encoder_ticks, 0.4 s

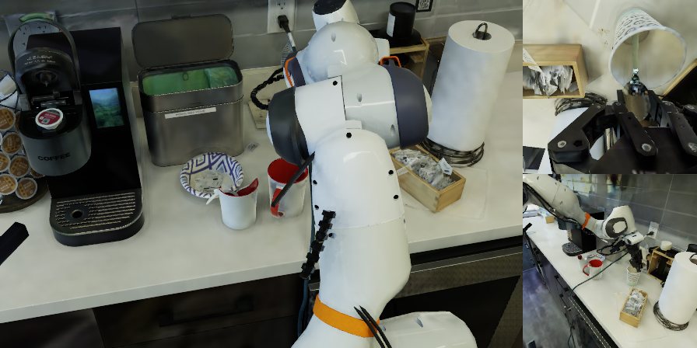R joints 7 36 -23 -87 -10 137 60, 746 -217 141, 19 -38 -91, 91 42 1, 34. Camera -376 210 974, 74 -11 -66, -15 -99 0
2125,2463,1784,1062,1939,3603,2736,34

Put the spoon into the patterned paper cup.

2113,2475,1794,1080,1940,3602,2736,0
